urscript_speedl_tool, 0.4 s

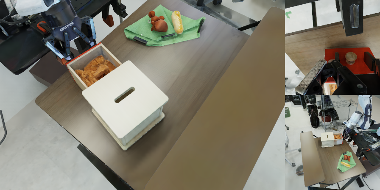R -170 474 365, 23 93 -27, 75 0 66, 55. Camera 535, 0 89 45, 100 -1 0

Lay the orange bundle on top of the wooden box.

speedl(in_tool([-0.009, 0.002, -0.049, 0.00, 0.00, 0.00]), a=5)
rq_move(97)
